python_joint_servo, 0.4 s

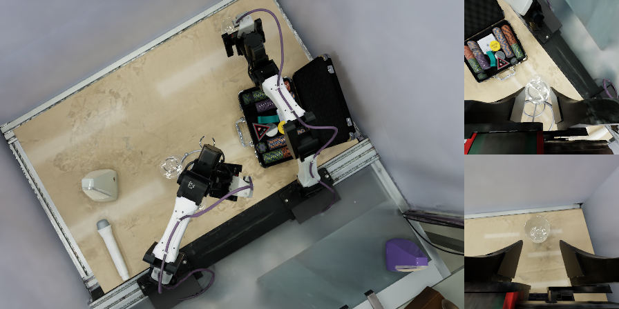R joints -6 119 89 4 0 0, 592 -364 136, 89 -9 -46, -10 -99 0, 87. L joints -55 115 126 -87 39 68, 167 -77 245, -40 -52 -75, -78 63 -1, 56. Camera 174 -78 1572, 5 -4 -100, -52 -86 1
right.servo_j([-0.100, 2.085, 1.559, 0.065, 0.005, -0.007])
right.gripper.move(0.087)
left.servo_j([-0.959, 2.013, 2.206, -1.511, 0.678, 1.186])
left.gripper.move(0.056)

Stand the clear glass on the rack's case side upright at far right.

left.servo_j([-0.959, 2.014, 2.215, -1.511, 0.678, 1.188])
left.gripper.move(0.043)
